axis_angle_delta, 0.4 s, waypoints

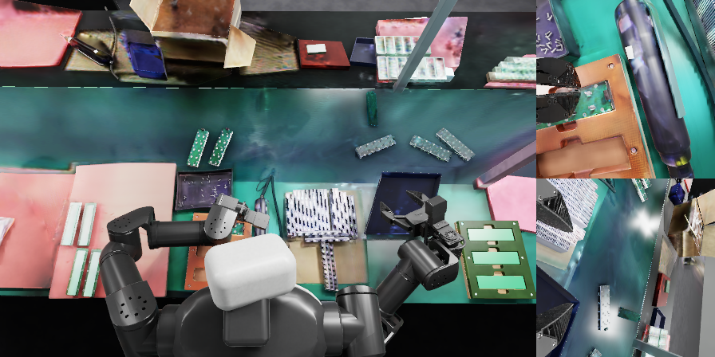R 381 -446 237, 77 31 -56, 37 -93 -1, 92. L 346 96 59, 3 7 -100, -94 33 0, 4. Camera 38 -44 1337, 35 0 -94, -2 -100 -1

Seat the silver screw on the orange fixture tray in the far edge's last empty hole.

left position: -0.1 0.1 -0.5; rotation: 0.24 0.90 0.35 0.2; gripper: 0.0
